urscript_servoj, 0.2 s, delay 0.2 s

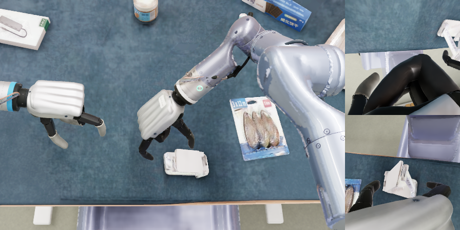R joints 94 -96 -22 -37 -140 74 69, 273 -19 109, -42 -36 -83, -24 93 -27, 86, tips 15 79 131, 8 148 142, -6 83 88, -24 75 84, -40 78 72. L joints -52 -84 18 -36 130 101 -54, 274 171 163, -43 -35 -83, 23 -93 28, 75, tips -17 80 131, -8 141 145, 6 79 94, 21 77 75, 36 81 62. Camera -1 1 870, 43 -3 -90, 2 -100 4
servoj([1.6337, -1.6757, -0.3926, -0.6518, -2.4450, 1.2969, 1.1961]) # right
rq_move(46) # right
set_thumb([0.015, 0.079, 0.131]) # right
set_index([0.008, 0.148, 0.142]) # right
set_middle([-0.006, 0.083, 0.088]) # right
set_ring([-0.024, 0.075, 0.084]) # right
set_little([-0.040, 0.078, 0.072]) # right
servoj([-0.9123, -1.4606, 0.3127, -0.6215, 2.2614, 1.7710, -0.9497]) # left
rq_move(74) # left
set_thumb([-0.017, 0.080, 0.131]) # left
set_index([-0.008, 0.141, 0.145]) # left
set_middle([0.006, 0.079, 0.094]) # left
set_ring([0.021, 0.077, 0.075]) # left
set_little([0.036, 0.081, 0.062]) # left

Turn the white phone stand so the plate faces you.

servoj([1.6102, -1.6817, -0.3943, -0.6822, -2.4439, 1.2680, 1.1587]) # right
rq_move(50) # right
set_index([0.008, 0.149, 0.142]) # right
rq_move(58) # left
set_thumb([-0.017, 0.081, 0.131]) # left
set_index([-0.008, 0.140, 0.145]) # left
